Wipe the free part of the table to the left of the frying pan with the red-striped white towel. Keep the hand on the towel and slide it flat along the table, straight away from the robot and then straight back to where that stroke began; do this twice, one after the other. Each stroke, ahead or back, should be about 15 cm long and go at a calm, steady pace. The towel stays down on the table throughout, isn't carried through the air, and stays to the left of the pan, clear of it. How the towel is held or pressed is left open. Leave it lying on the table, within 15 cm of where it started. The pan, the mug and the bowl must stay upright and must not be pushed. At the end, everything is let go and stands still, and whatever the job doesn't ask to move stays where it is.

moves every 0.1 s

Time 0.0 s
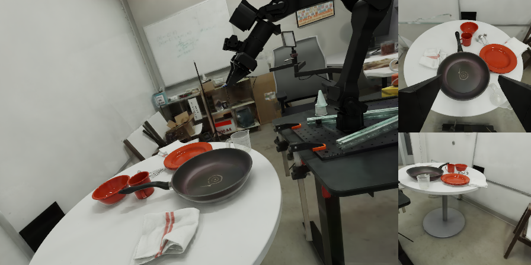C518 R521517414424565506508500600085

R497500499
R490502497501498499500
R480503493502495498500
R470504489504492497500
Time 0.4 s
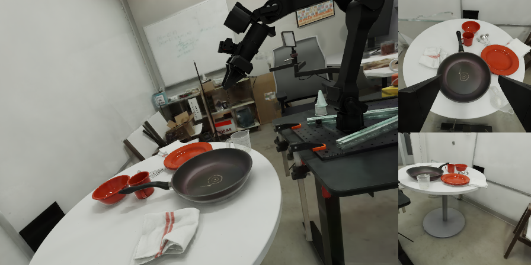C518 R516519413426567504504498600085

R461507484505490497500
R453512478505489496500
R447519474505488496500
R445526469506486496500
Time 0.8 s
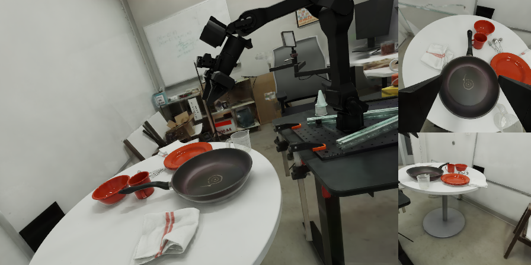C518 R499524405429571498490492599085

R444533464507485496500
R445539460507484496500
R449545456507484496500
R454550455507484496500
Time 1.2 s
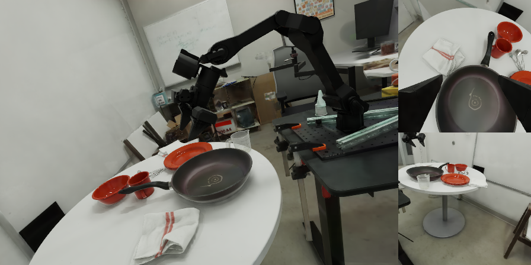C518 R476543387436576489465484592085

R460554454507485496500
R466555456506486497500
R474553459505487497500
R481549464505489498500
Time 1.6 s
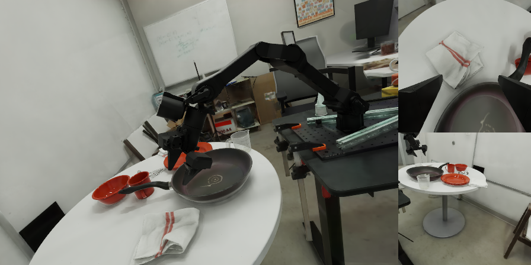C518 R464566369443580483446479582085

R486540470504491499500
R491530479502493499500
R495517487501496499500
R498506495
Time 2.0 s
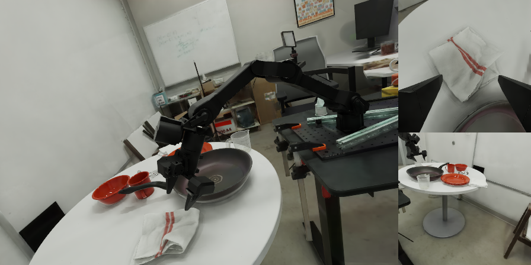C518 R461577362446582481439478576085

hold
hold
hold
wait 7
R496505498500500501460
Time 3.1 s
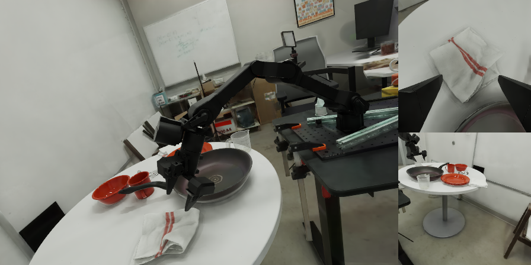C518 R461577362446582481439478576077

R493509495500500502460
R492509494499500502460
R492509495499500502460
R492510495499500502474
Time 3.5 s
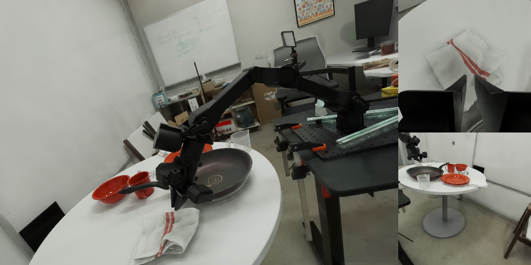C518 R458581360444580480440476576006

R494511495500499501489
R494511495500500501500
R494512496499500502500
R496512497
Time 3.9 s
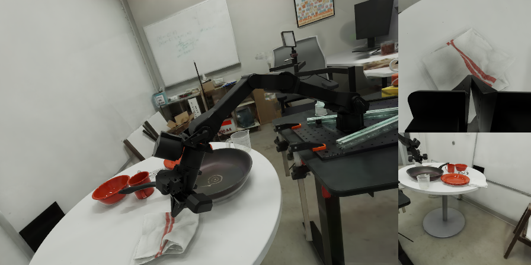C518 R456586358442579479440476576000

R498513497
R498514499
R498514499
R499512500
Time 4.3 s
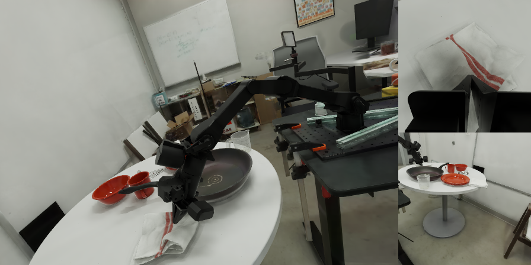C518 R455591357442579479440476576000

R500512500
R500511500
R500511500
R506508497
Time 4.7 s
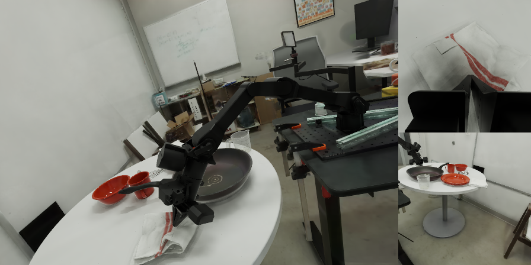C518 R455593357441578479440475576000

R512507494
R514506493
R514506491500500500500
R514505492
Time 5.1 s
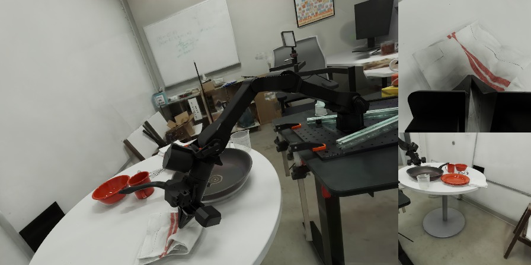C518 R459593354440577479441475576000

R514505492500500501500
R514505492499500501500
R514505492499500502500
R514504493
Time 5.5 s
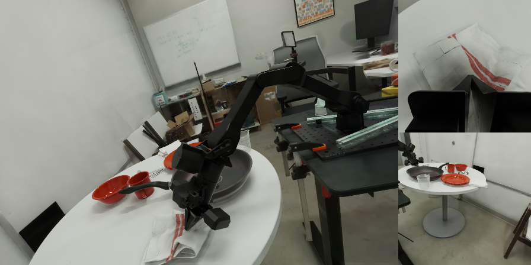C518 R464593351437575478442474577000

R514504492499499502500
R514503492499500503500
R514505493499500503500
R513505492499500503500
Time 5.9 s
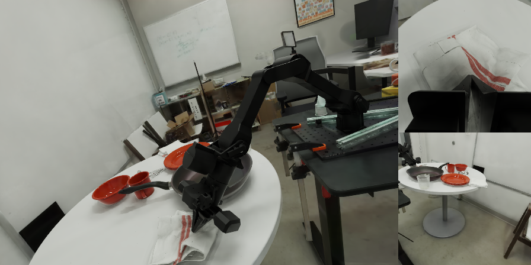C518 R468593349434572477443472577000

R511503493499500503500
R511504494499500503500
R510503495
R509503495499500502500
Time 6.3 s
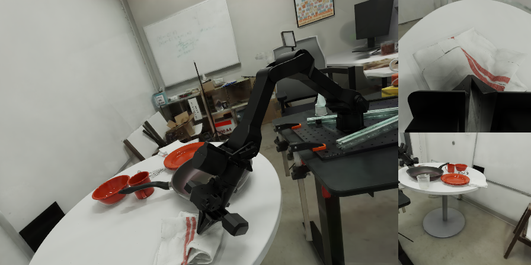C518 R472593346431568476444470577000

R509503495499500502500
R508503496499500503500
R507503496
R506504497500500502500
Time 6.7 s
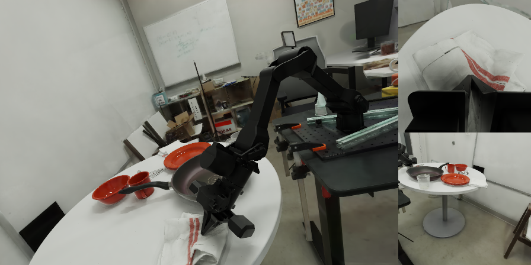C518 R475593344428565475445469578000

R506503497
R505503498499500501500
R504503498499500501500
R505502498499500502500
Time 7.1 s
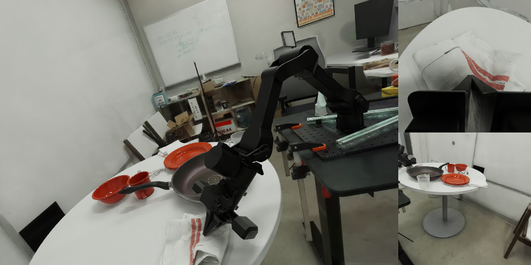C518 R476593343426562474446469578000

R506503497
R505502497500500501500
R505503498500500501500
R505503497499499502500
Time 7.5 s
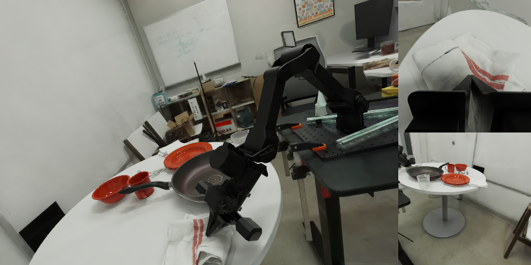C518 R478593342424560474447468578000

R505502497
R505502497499500502500
R505502497
R505503498
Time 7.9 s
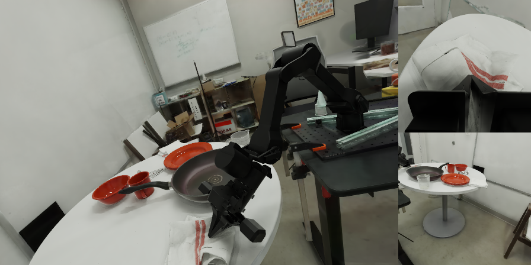C518 R479593341423557473448467579000

R503503499
R502503500
R501503500
R501502500
hold
R501502501
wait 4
R494500500
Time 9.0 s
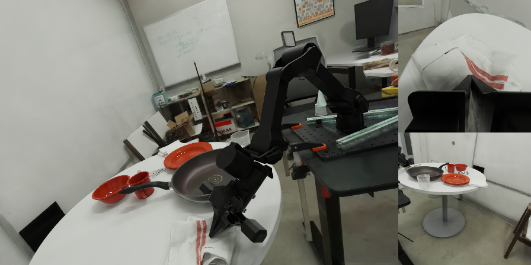C518 R480593341423558473448467579000

R488500501
R485499501
R485499503
R485500502
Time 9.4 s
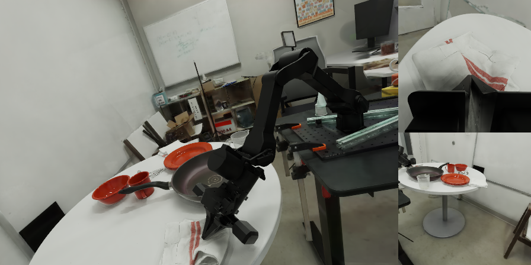C518 R474593341423558472448468579000

R484500501
R486500501
R485498501
R485499502
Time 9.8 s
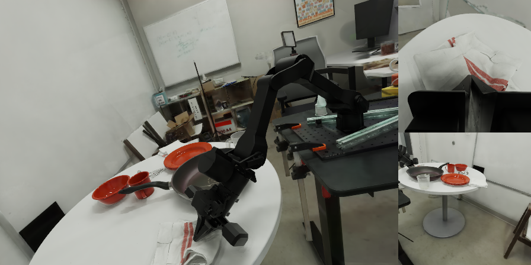C518 R469594342423558473448468579000

R485500502
R485499502
R485499501
R485498501
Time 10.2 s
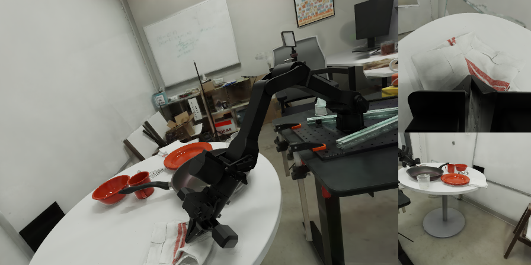C518 R463594343424558473448468579000

R484498502
R485498502
R485498502
R485497502
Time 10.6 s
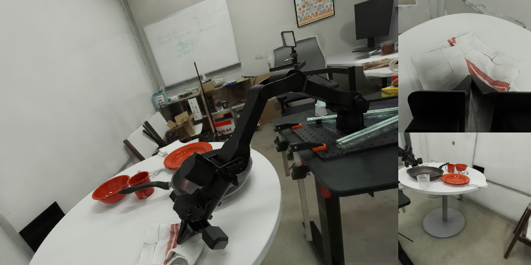C518 R457594343424559473448468579000

R484498501
R485498502
R485497501
R485498501
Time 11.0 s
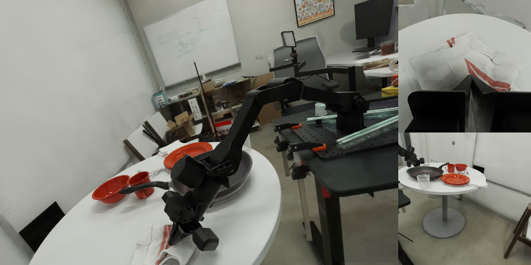C518 R452594344424559473447468579000

R484498501
R485499501
R486498501
R485498502
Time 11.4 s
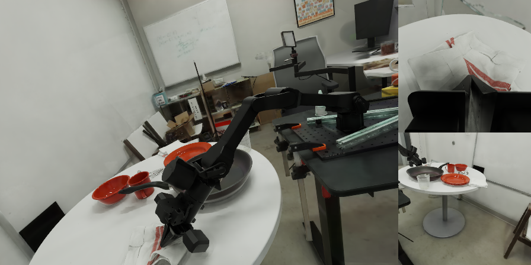C518 R446594344424559473447468579000

R484497502
R485499502
R498499500
R509498499
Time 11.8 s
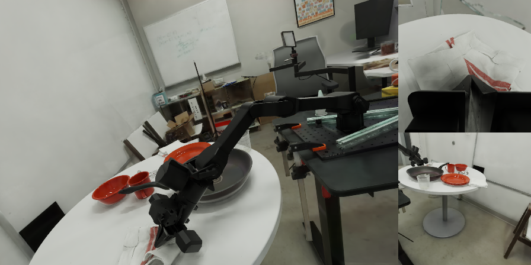C518 R443594345424559473447469579000

R514499499
R513498497
R513500498
R514500498
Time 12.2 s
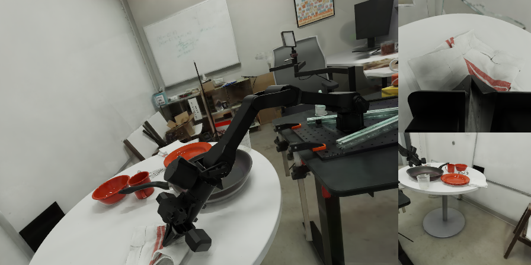C518 R449595344424559473447468579000

R515500497
R513499498
R513499499
R514499498
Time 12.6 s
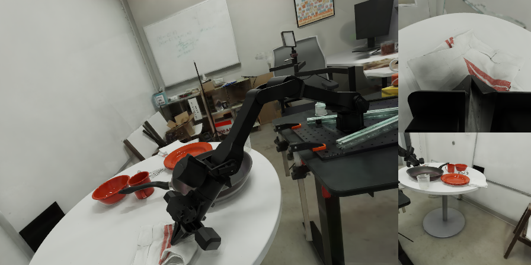C518 R454595344424559473447468579000

R515499498
R514499497
R513498497
R514499498
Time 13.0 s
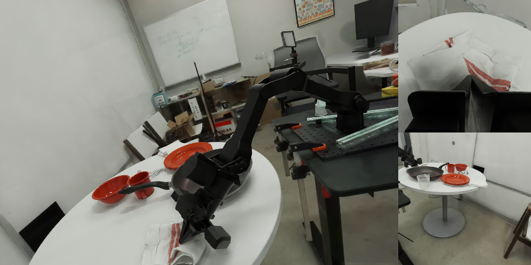C518 R459595343424559473447468579000

R515498497
R513499497
R513499498
R514499498
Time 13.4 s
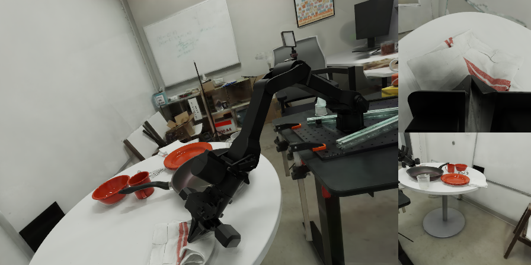C518 R466595343424559473447468579000

R514498498
R513499498
R513498497
R514498497
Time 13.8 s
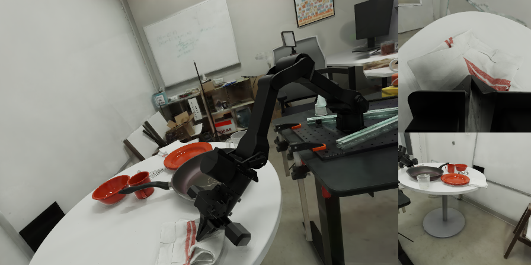C518 R472595342424559473447468579000

R514498498
R513499498
R513499498
R513498499
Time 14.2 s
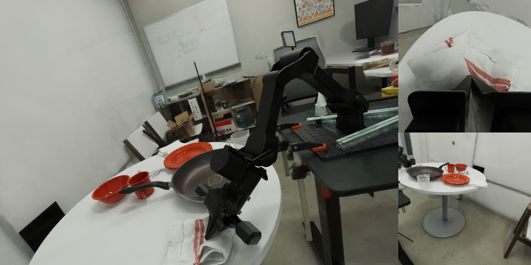C518 R477595341424559473447468578000

R513498498
R502498499
R490498500
R484497501
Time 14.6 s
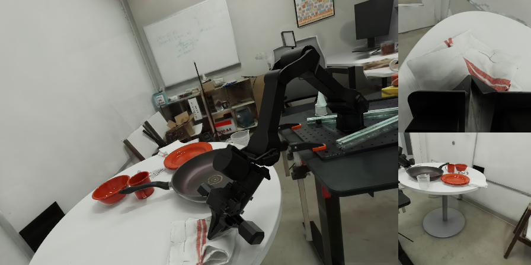C518 R478595341424559473447468579000

R484496501
R484496500
R484496501
R485497501
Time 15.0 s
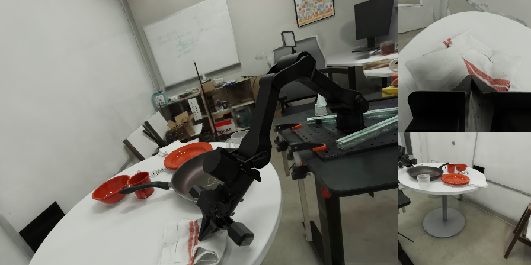C518 R472594342424559473448468579000

R485498501
R484497501
R483496501
R485497501
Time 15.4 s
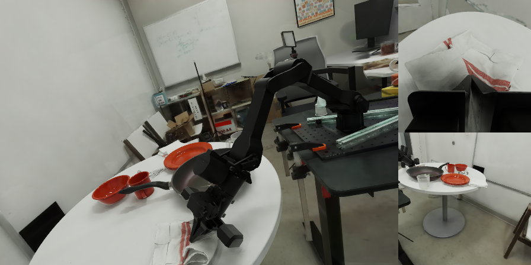C518 R466595343424559473448468579000

R485497501
R485498501
R484496500
R485498502
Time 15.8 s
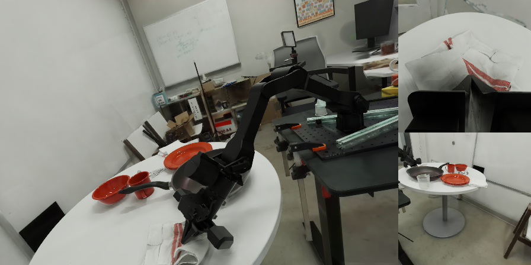C518 R461595343424559473447468579000

R485497502
R484496501
R484497501
R485498501
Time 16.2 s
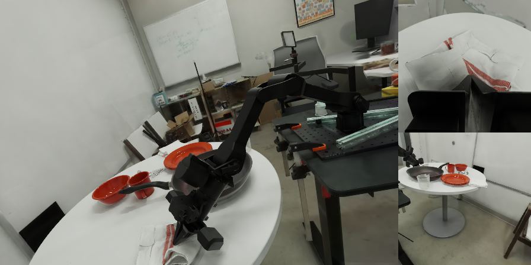C518 R455595344424559473447468579000

R485497501
R484497501
R484497502
R485497501
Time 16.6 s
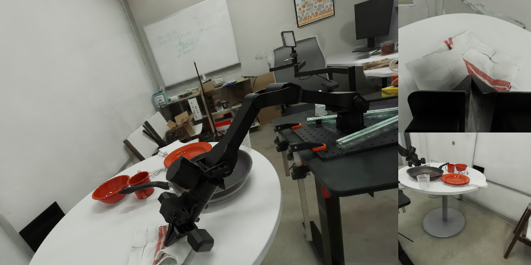C518 R449595344424559473447468579000

R485497501
R485498502
R485498502
R485498502
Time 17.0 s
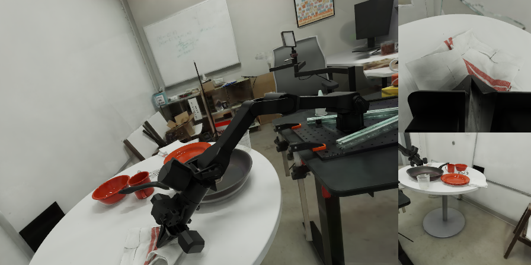C518 R444595345424559473447469579000

R497498500
R509498498
R514499499
R513498497
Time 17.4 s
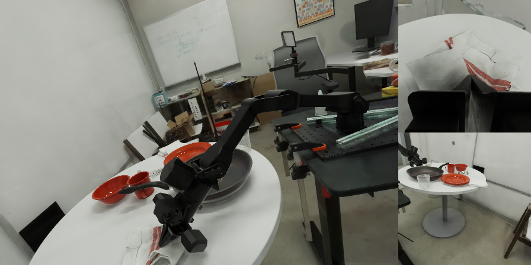C518 R446595345424559473447468579000

R513499498
R514499498
R514498497
R513498498
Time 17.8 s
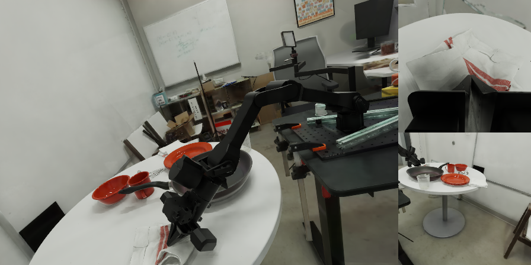C518 R452595344424559473447468579000

R513498498
R514499498
R514499498
R513499498
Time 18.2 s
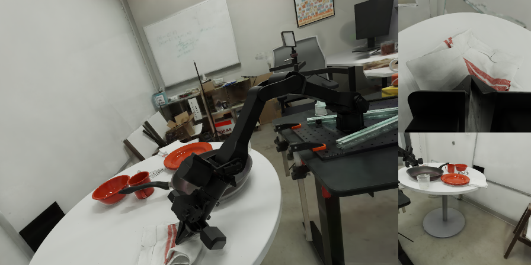C518 R457595344424559473447468579000

R513498498
R514499498
R514499498
R513499498
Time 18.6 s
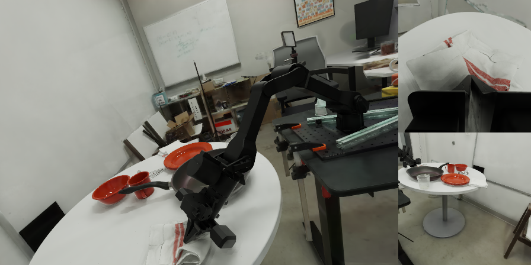C518 R463595343424559473447468579000

R513499497
R514498498
R514498498
R513498498
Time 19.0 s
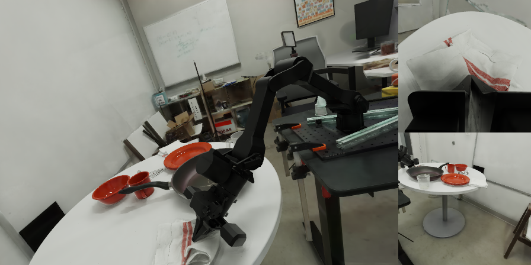C518 R469595342424559473447468579000

R513498497
R514499498
R514498497
R513498498
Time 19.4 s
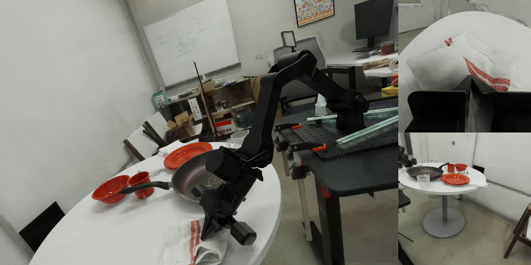C518 R475595342424559473447468578000

R513497498
R514498498
R514499497
R507493499
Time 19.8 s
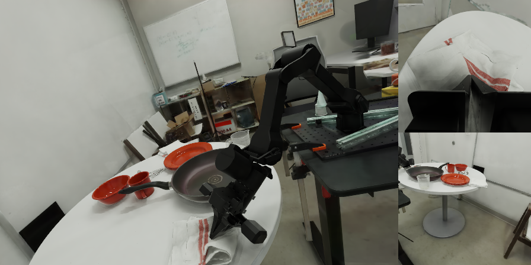C518 R480594341424559473447468578000

R501486499
R499483499
R498481499
R498481500
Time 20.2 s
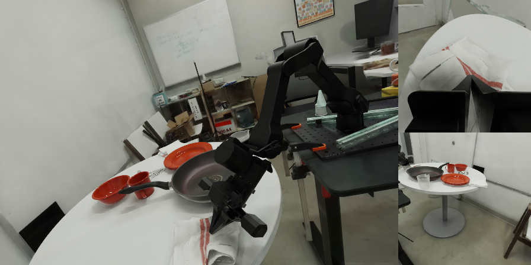C518 R481590341424559473447468578000

R498481499
R498480499
R498480499
R498481499
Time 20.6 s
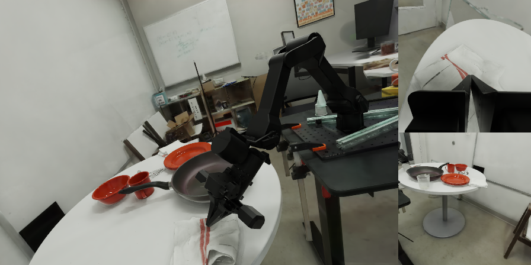C518 R481584341424559473447468578000

R498487499
R498493499
R498495499
R498496499
R498496499
R498496499
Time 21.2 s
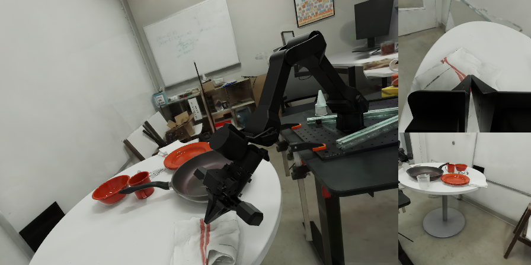C518 R480582341424559473447468578000

R499497500
R499497500
hold
hold
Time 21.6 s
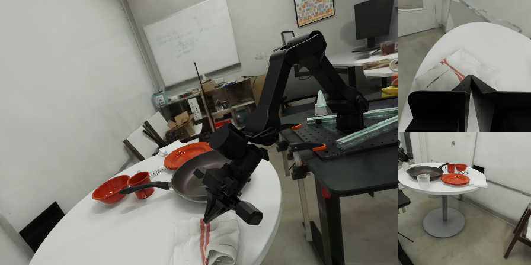C518 R480581341424559473447468578000

hold
R503495502500500501540
R506490502500500501540
R507488504500500501540
R507488504500500500540
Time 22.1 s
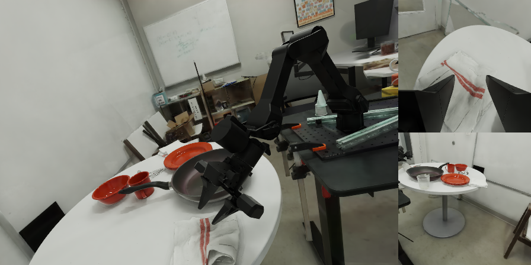C518 R482577342423557472448467579053

R508489504500500500539
R508488504500500500527
R508489505501500499506
R508489505
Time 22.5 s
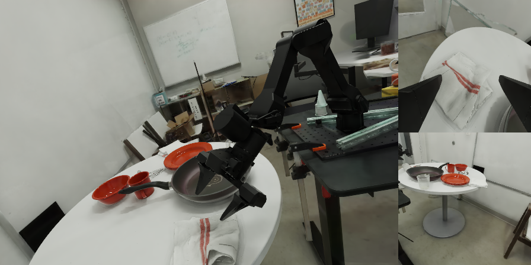C518 R485572343423558473447467579087

R507489504
R505494502
R502498501
hold
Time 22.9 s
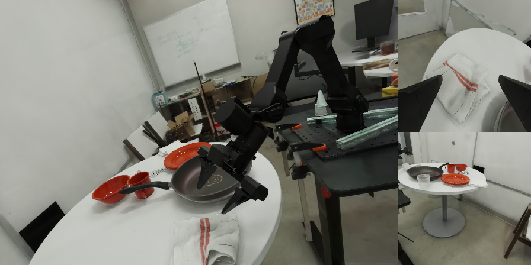C518 R486569344423558473447467578086

hold
hold
hold
hold
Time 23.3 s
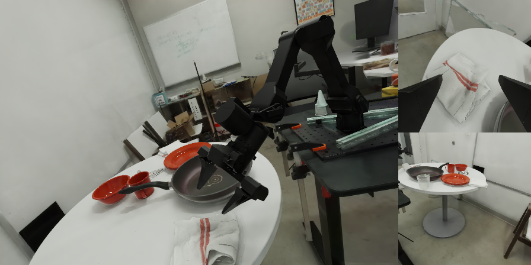C518 R486569344423558473447467578086

hold
hold
hold
hold
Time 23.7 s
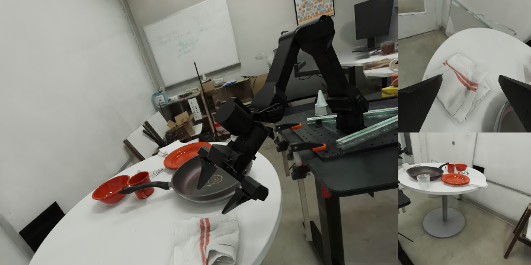C518 R486569344423558473447467578086

hold
hold
hold
hold
